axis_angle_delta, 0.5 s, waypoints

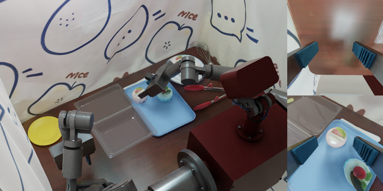R 564 -32 84, 48 32 -81, 55 -83 0, 74. L 369 381 89, -1 -1 -100, 1 -100 1, 74. Camera -305 516 1274, 54 -34 -77, -53 -85 0

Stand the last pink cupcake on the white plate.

right position: 1.3 0.1 -2.4; rotation: -0.41 -0.32 -0.85 0.2; gripper: 7.4
